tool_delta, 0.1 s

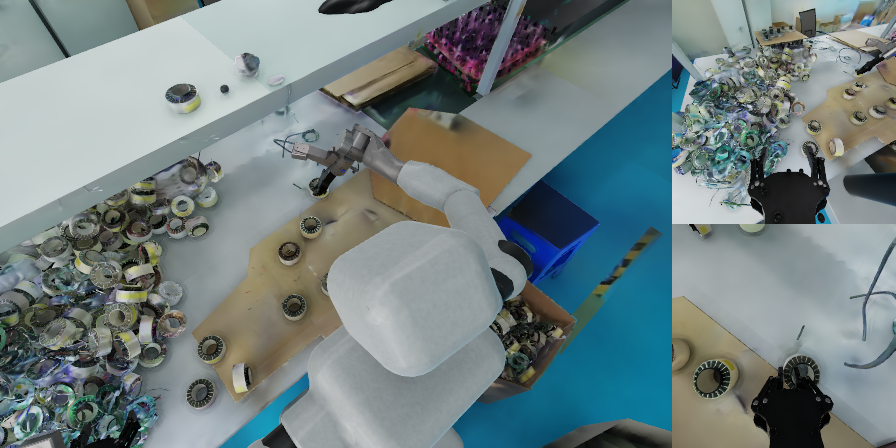R -62 997 776, -43 90 8, 20 0 98, 18. L -411 777 68, -24 55 80, 96 0 29, 70. Camera 1032, 0 84 54, 100 0 0

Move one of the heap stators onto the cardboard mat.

R499500502500500500482
